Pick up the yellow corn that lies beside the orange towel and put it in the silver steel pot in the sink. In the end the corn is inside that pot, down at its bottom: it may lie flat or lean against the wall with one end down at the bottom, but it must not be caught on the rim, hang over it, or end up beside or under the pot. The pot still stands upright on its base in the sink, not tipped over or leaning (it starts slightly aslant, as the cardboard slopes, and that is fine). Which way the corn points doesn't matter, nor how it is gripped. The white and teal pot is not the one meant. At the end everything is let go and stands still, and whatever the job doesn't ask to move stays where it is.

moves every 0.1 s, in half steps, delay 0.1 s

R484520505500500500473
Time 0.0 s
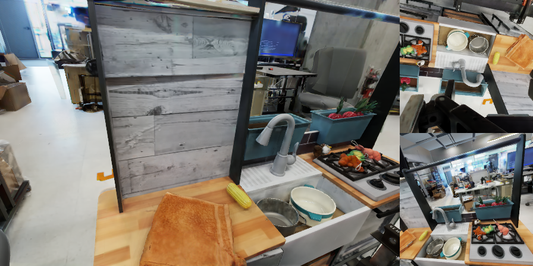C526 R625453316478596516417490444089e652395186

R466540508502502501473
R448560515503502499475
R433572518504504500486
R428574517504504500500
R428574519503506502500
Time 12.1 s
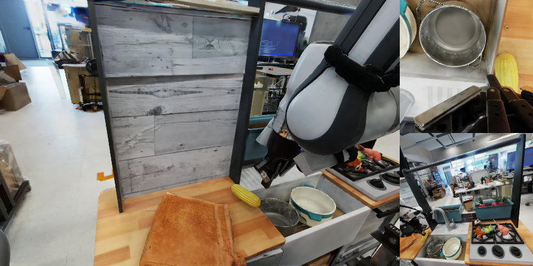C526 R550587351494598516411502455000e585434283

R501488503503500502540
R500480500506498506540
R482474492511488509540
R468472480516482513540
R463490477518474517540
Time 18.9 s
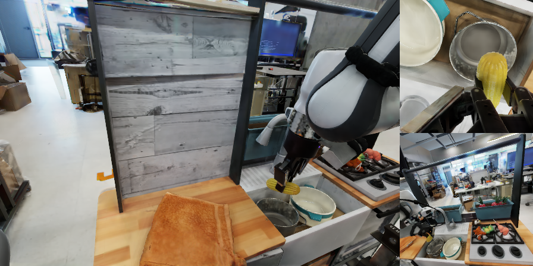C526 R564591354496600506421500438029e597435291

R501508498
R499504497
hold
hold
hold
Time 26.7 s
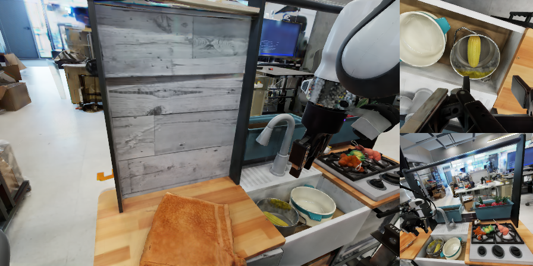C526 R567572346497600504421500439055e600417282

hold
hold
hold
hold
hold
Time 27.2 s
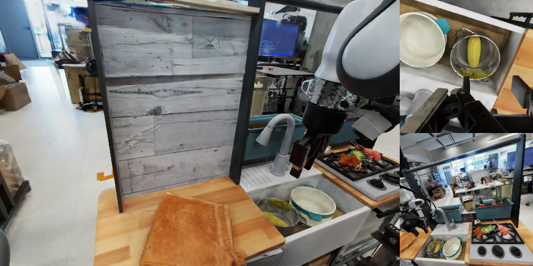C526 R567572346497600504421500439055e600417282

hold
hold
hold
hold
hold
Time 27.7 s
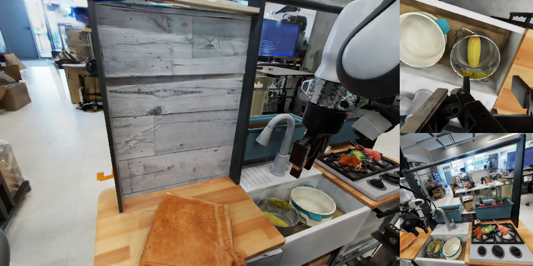C526 R567572346497600504421500439055e600417282

hold
hold
hold
hold
hold
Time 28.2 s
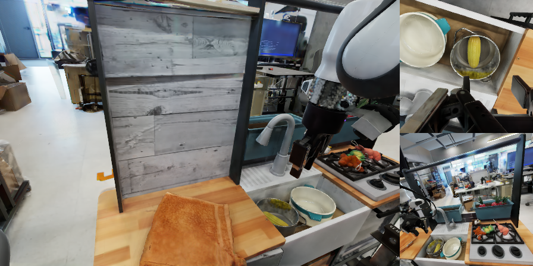C526 R567572346497600504421500439055e600417282

done
